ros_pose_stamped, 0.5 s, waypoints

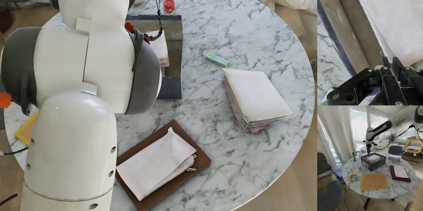R 768 49 166, 11 4 -99, -92 39 -9, 14. Camera -10 -192 869, 55 10 -83, 5 -99 -9
pose: {position: {x: 0.7678, y: 0.0486, z: 0.1659}, orientation: {x: -0.554, y: 0.830, z: -0.016, w: 0.057}}
gripper: {position: 0.0137}

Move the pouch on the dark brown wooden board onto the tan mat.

pose: {position: {x: 0.5672, y: -0.0591, z: 0.1645}, orientation: {x: -0.644, y: 0.764, z: -0.003, w: 0.030}}
gripper: {position: 0.0146}
